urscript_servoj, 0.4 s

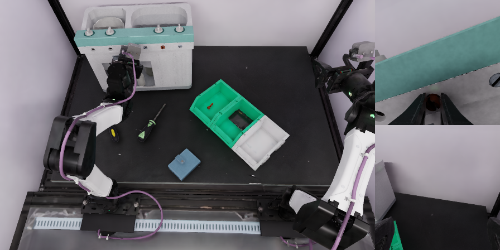R joints -28 61 68 -22 -42 -9, 335 -353 404, 95 26 -19, 26 -96 -1, 86. L joints -9 90 47 44 -15 23, 477 265 276, 100 8 1, 8 -92 -38, 13. Camera -176 22 955, 47 3 -88, 4 -100 -1
servoj([-0.4808, 1.0641, 1.1828, -0.3771, -0.7401, -0.1570]) # right
rq_move(2) # right
servoj([-0.1618, 1.5772, 0.8183, 0.7710, -0.2563, 0.3958]) # left
rq_move(218) # left

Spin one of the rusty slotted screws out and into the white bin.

rq_move(1) # right
servoj([-0.1558, 1.5650, 0.8004, 0.7719, -0.2436, -0.7187]) # left
rq_move(255) # left
